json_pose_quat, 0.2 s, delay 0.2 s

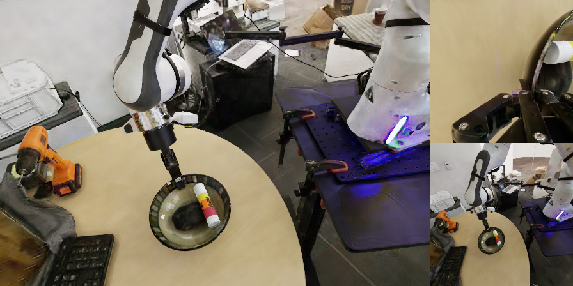R 551 60 89, -18 47 -87, -28 82 50, 8. Camera 427 458 616, 2 -71 -70, -99 9 -12
{"arm": {"position": [0.551, 0.060, 0.089], "rotation": [0.051, 0.159, -0.953, -0.254], "gripper": 0.008}}

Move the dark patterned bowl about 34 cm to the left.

{"arm": {"position": [0.571, 0.129, 0.090], "rotation": [0.060, 0.200, -0.941, -0.267], "gripper": 0.000}}
